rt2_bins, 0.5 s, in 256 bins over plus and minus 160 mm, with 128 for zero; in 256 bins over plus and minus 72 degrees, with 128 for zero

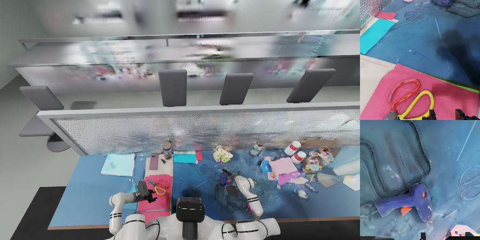R 421 -308 125, 52 8 -85, 52 76 39, 66. L 240 252 113, 30 -49 -82, -90 -43 -7, 36. Camera -64 28 1316, 66 4 -75, 5 -100 -2

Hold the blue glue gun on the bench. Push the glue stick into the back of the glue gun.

0 125 132 112 114 145 141 0 96 118 116 129 132 110 138
